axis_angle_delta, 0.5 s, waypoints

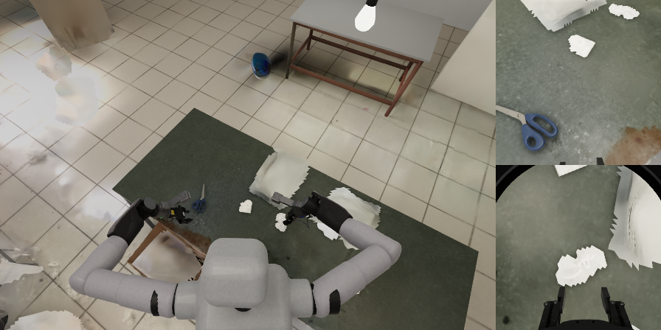R 409 -212 96, 15 24 -96, 85 -53 0, 48. L 412 282 123, 20 -51 -84, -93 -37 0, 40. Camera -84 -12 1394, 53 0 -85, -1 -100 0

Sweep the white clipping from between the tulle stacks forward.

right position: 3.2 -0.2 -2.0; rotation: 0.21 -0.27 0.94 16.0
left position: 0.0 0.0 0.0; gripper: 4.0
